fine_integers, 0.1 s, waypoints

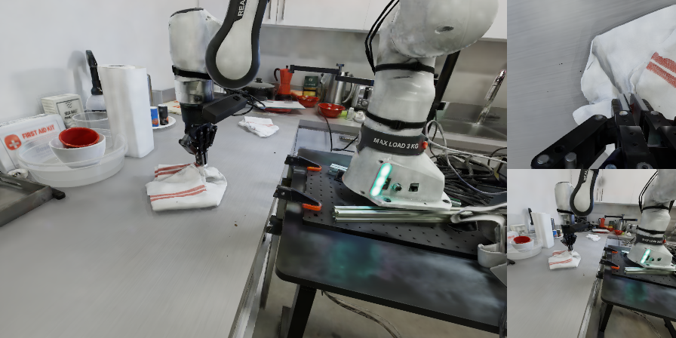R 434 6 81, -3 -10 -99, 27 96 -10, 9. Camera 179 567 373, 17 -87 -45, -97 -23 7
43389,562,8111,-4204,-30888,1566,938

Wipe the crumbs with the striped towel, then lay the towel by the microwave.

43231,-4482,8416,-4022,-30893,1611,5
